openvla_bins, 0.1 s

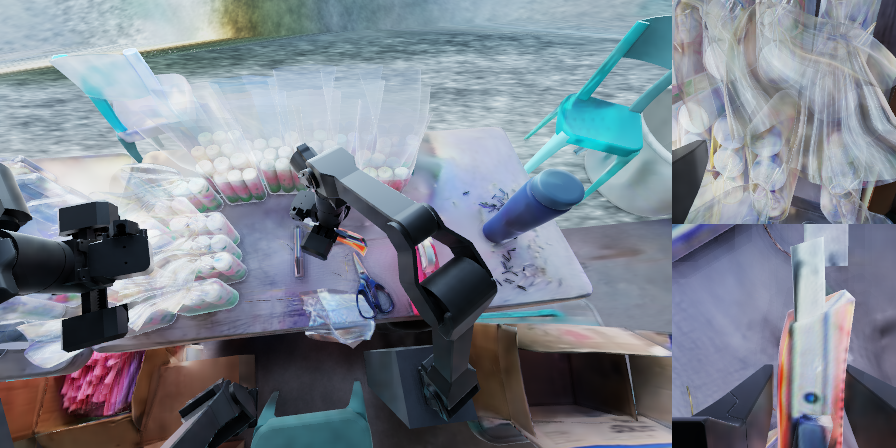R -12 19 631, -1 44 90, 39 -82 41, 27. L -328 80 404, -10 26 96, 27 94 -22, 86. Camera 635, 0 -45 -89

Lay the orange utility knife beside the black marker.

126 127 128 129 135 141 32 128 128 128 128 128 128 255
